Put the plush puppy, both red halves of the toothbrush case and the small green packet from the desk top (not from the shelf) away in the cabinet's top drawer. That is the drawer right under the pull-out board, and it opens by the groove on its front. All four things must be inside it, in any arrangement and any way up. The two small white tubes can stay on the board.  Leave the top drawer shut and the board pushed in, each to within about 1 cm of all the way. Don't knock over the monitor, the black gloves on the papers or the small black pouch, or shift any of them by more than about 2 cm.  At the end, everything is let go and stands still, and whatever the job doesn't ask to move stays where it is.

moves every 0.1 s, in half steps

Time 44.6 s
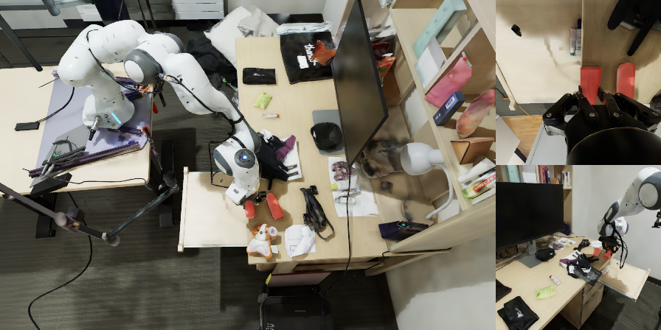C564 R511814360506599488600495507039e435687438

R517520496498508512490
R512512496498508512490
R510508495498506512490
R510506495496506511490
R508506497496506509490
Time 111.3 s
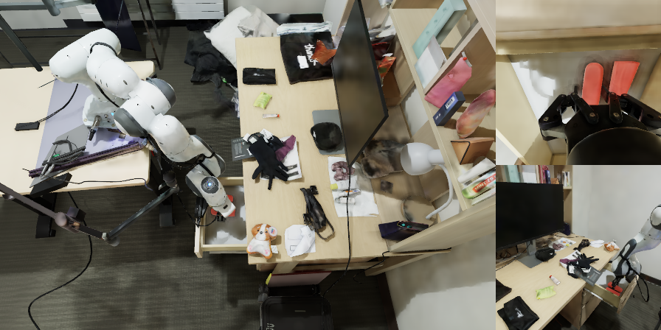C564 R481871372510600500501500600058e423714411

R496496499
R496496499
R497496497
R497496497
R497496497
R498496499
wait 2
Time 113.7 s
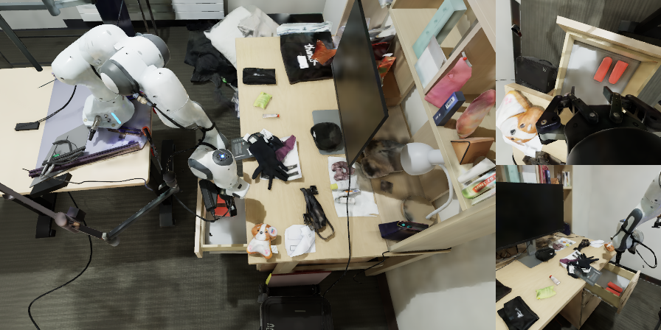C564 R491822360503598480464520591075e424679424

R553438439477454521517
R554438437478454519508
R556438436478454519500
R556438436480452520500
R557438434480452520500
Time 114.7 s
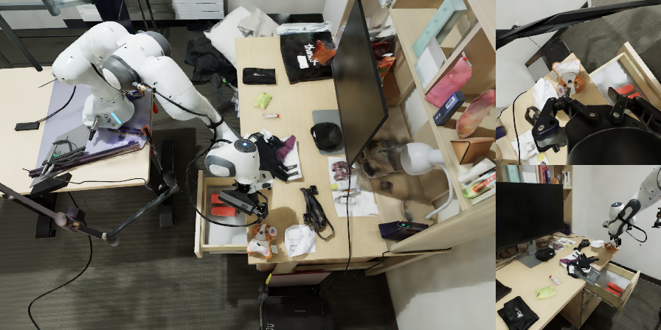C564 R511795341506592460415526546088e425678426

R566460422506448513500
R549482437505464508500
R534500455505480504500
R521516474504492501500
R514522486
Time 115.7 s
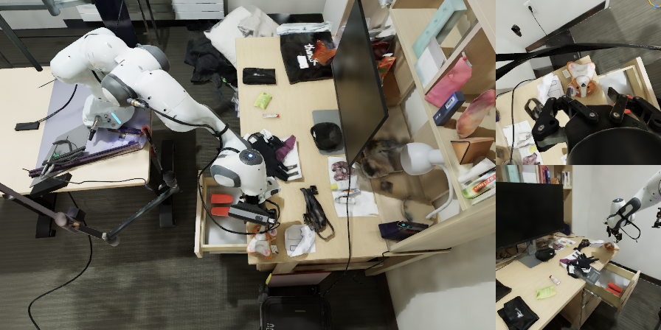C564 R518793333509593464407521529088e423685418

R509488493
R504492500
R501496503
hold
hold
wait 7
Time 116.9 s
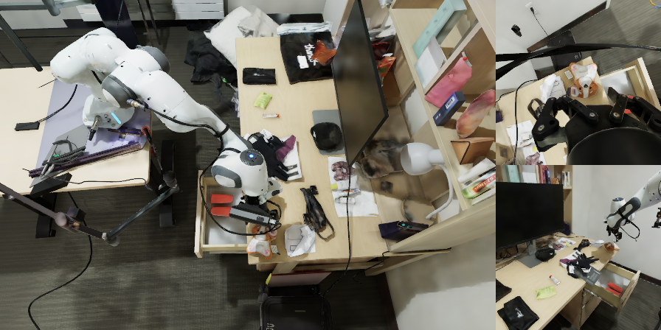C564 R519792332510593464407521529088e423686418

hold
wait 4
R505522487500498500500
R509548471500496500500
R512560464500494500500
R518576453
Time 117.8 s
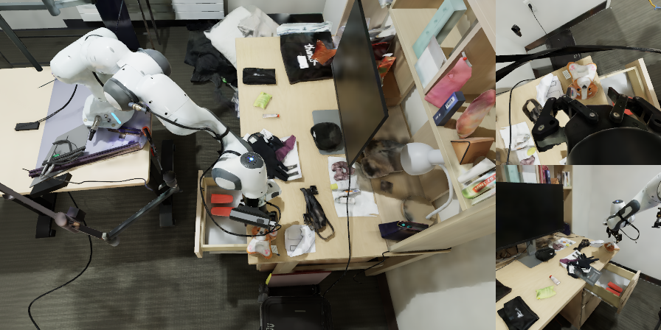C564 R518797331509593465406520527088e424690417

R521578450
R522574453
R523554462
R522544465
R520536469
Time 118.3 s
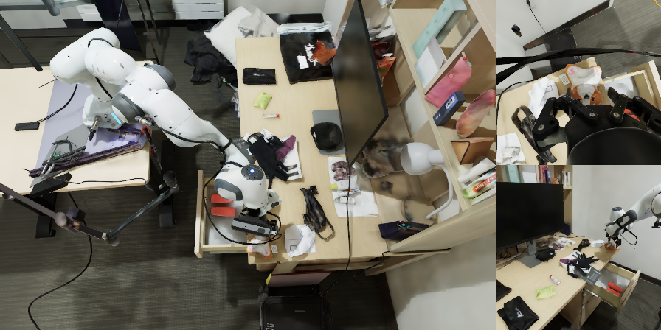C564 R519807326509593464405520526088e425702414

R517534472
R516532476
R513530477
R512524481
R510522480
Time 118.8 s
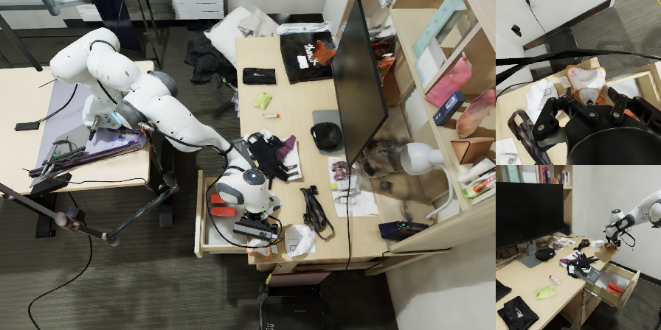C564 R521812324509593464405520526088e426710414

R509522482
R509522482
R508520484
R508518486
R507514488
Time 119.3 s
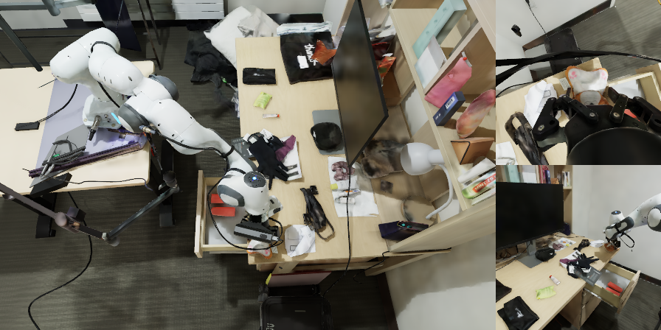C564 R521814323509593463405520526088e426714414

R504510489
R504508489
R504506491
R504506491
R505504491
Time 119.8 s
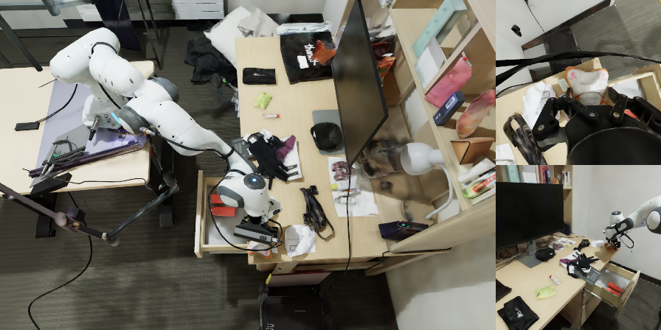C564 R521815323509593464406520526088e425717414

R507500492
R508496495
R505494498
R504494501
hold
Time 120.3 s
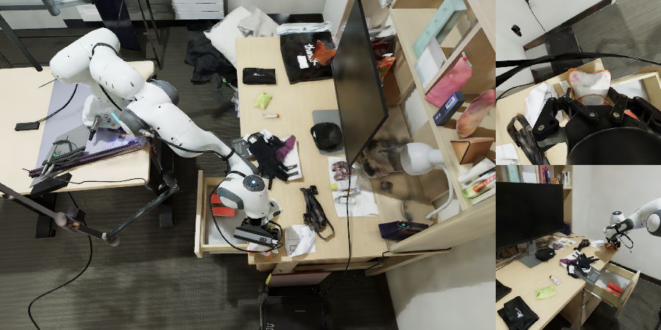C564 R522815321511593465406521527088e425719413

hold
hold
hold
R497500501499498502460
R497500501499498502460
R497500501499500502460
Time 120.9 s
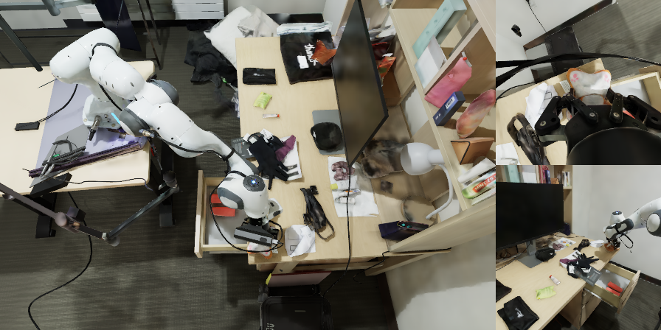C564 R522815322511593465406521526070e425719413

R497500501500500500460
R497500501500500500460
R497500501500500500460
R497500501500500500460
R497500501500500500460
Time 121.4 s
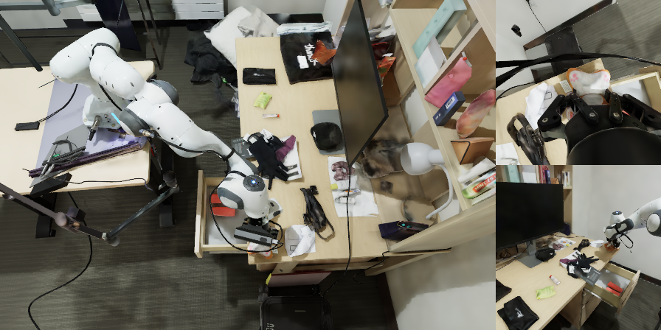C564 R522815322511593465406521526062e425719413

hold
hold
hold
hold
hold
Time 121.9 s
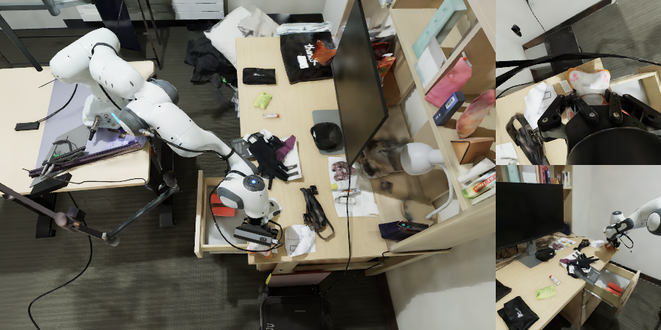C564 R522815322511593465406521526062e425718413

hold
hold
hold
hold
R498464506
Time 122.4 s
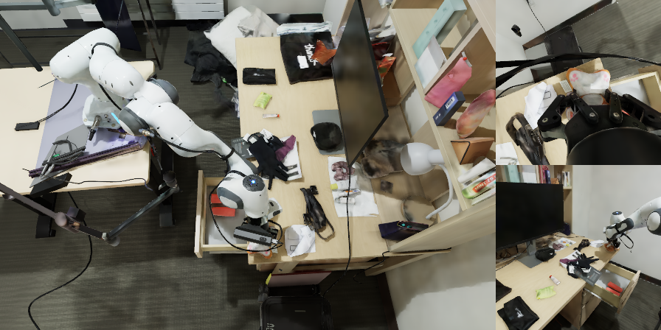C564 R522815322511593465406521526062e425716413

R493430512
R465426525499514502490
R435434535500526506490
R420454542499530508490
R407478548499534508490
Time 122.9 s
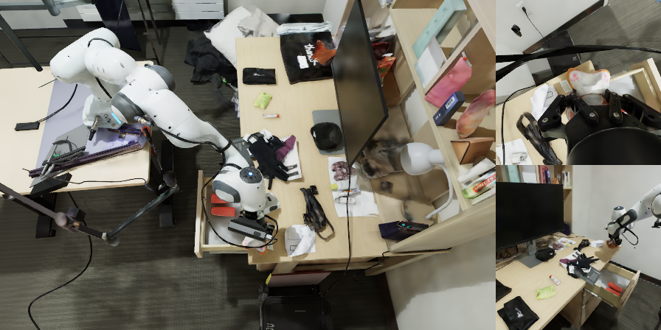C564 R516806325508593464409521535062e425700415

R402494551499538508490
R404502549499538508490
R405504547498538506490
R409502549496538505490
R415500545496536505490
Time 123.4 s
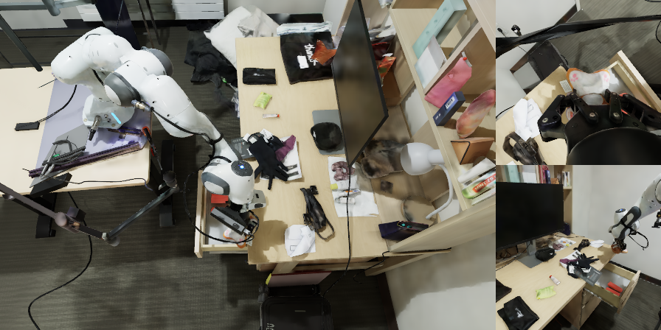C564 R498809332495594465419517556062e425687419

R418502548496536505490
R420506549497536503490
R424510548497536501490
R436524551499534497490
R448536553501530492490
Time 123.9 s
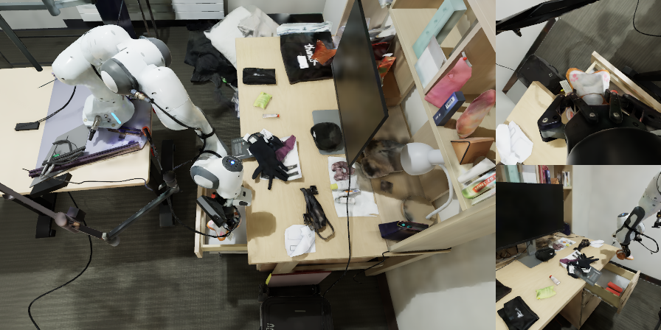C564 R482814341486594468434515573062e425680424

R457546557502528490490
R473534543502520490490
R494542538501514487490
R512550537502508484490
R522566538503506480490
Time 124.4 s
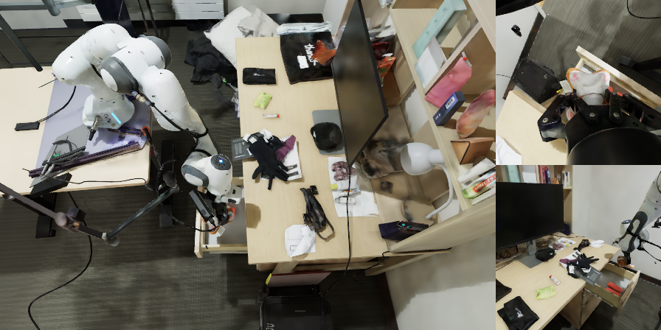C564 R475824349490595471443518580062e425680424

R525560531502504484490
R528574521503504486490
R530584511502502488490
R532596506503502486490
R533584498502502488490
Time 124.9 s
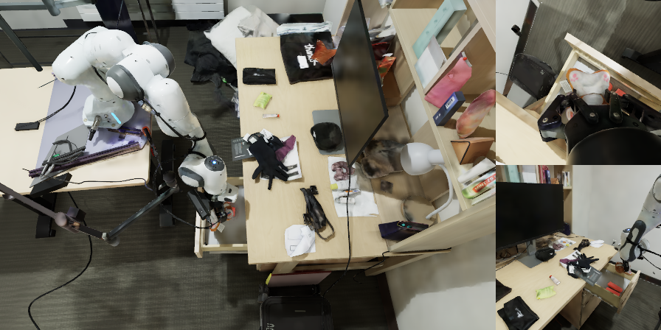C564 R475836355496596474445520581062e427686423

R535590486501502492490
R536594477500502494490
R540600474498502495490
R539590476498502493490
R539586476498500493490
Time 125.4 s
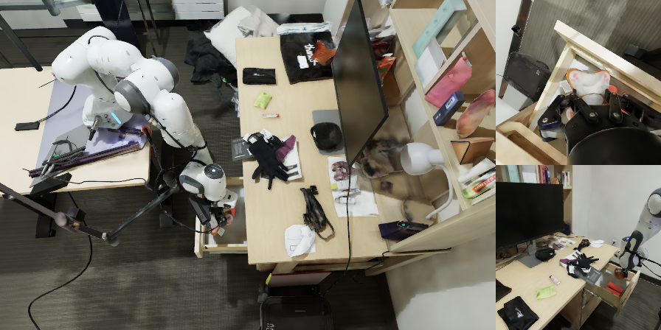C564 R474850354497597474446520582062e428698419

R539576476
R538560478
R538554480
R536548484
R535546486
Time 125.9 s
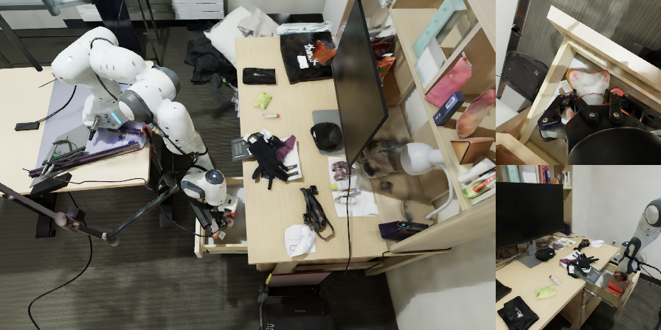C564 R475858352497597474446520581062e429706418

R535542487
R535538487
R532536489
R532536489
R530534490
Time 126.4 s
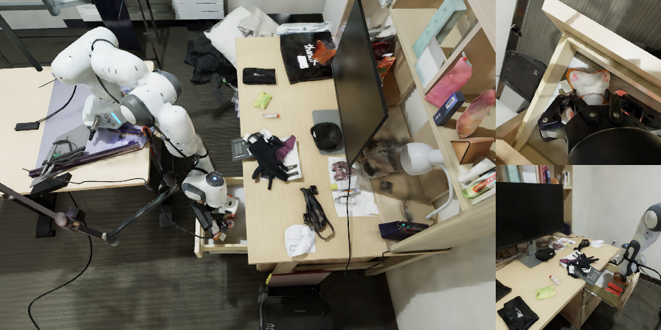C564 R475862352498596474445521581062e428711417

R530532490
R530528490
R531524492
R531520492
R530518494
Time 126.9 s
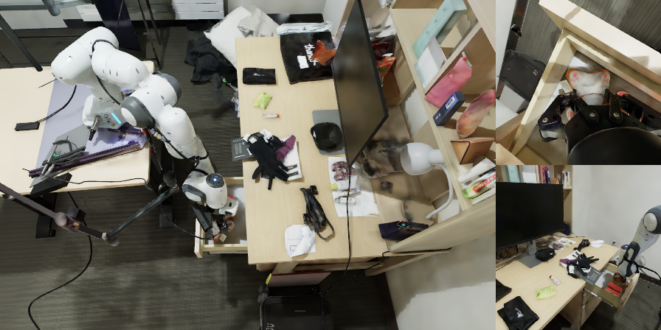C564 R476864351498596474446521581062e428713417

R528518494
R527516495501502498525
R524514492501502498525
R522506491499502497525
R519498490498500499518
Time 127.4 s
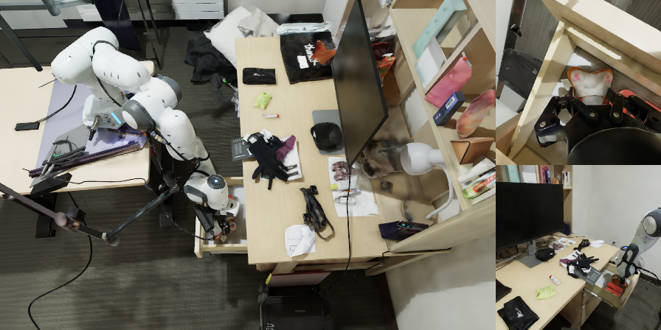C564 R478867351500597474446522582082e428716417

R512494492500500500510
R506494496
R501496498
hold
R497498503
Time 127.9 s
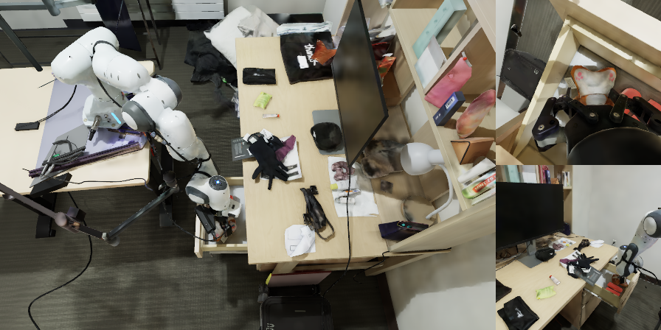C564 R479866350499597474447522582087e428717416

R497498503
R497498503
R497498503
R497498503
R497498503
R497498503
R497498503
R497498503
hold
hold
hold
R500496500
R500496500
R500496500
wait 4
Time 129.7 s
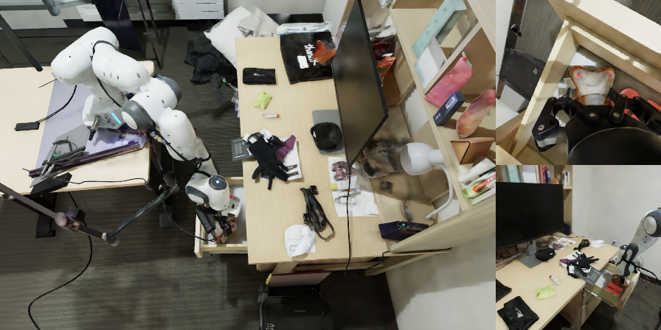C564 R479866350499597474446521582087e428716416

hold
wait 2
R502456511
R502410524
R504370536
R502344546
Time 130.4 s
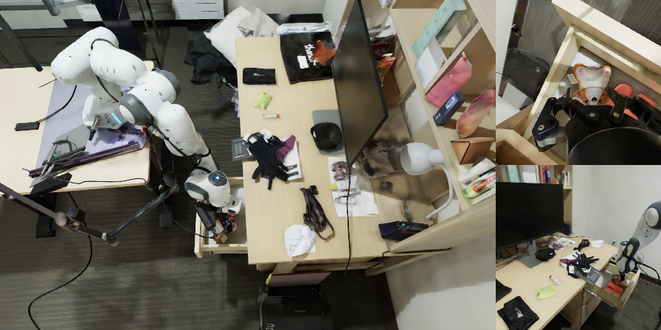C564 R480856352500597474446522581087e428706418

R501340565
R497346580500498504500
R498368602502496507500
R500384618502496507500
R506398626502494507500
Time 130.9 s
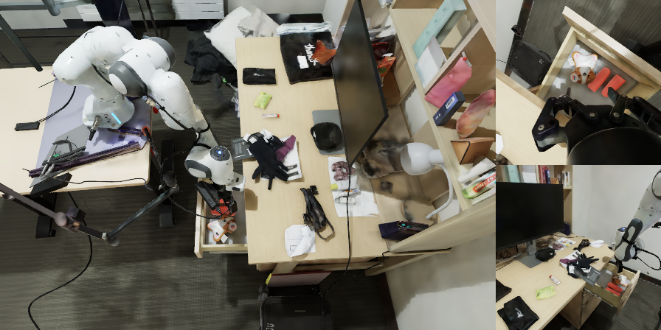C564 R485831368502597476441520578087e427681427

R509406628503494510500
R511408624503494510491
R515408619502494507491
R515418606502496505493
R512428592502498505500
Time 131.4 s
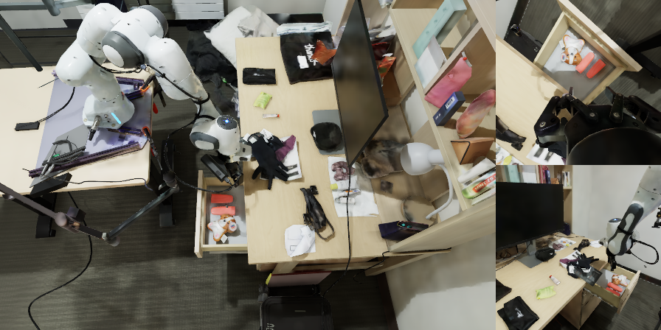C564 R490816392500598479433516573078e425666440

R512438581500498504500
R506456552
R510462553499502504500
R514464559500502504500
R521460570500500504500
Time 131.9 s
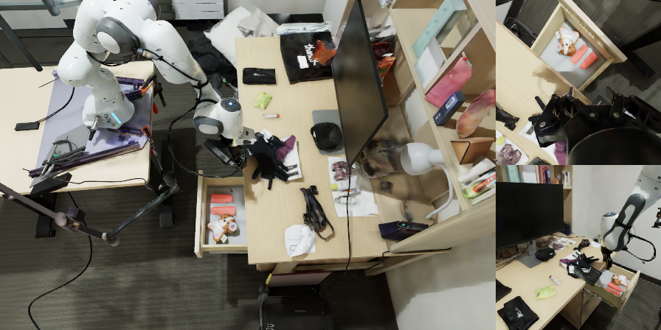C564 R493808406499598481429513569078e421659446

R520466555
R520468559501500503500
R523470564501500503500
R526470574502500501500
R521476557
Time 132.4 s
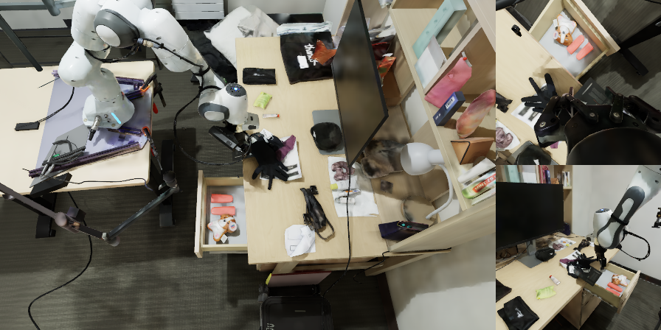C564 R497803419500599483425511565078e419656450

R522478562502502501500
R524482567504502501500
R529482577504500501500
R526484561
R529488564504504501500
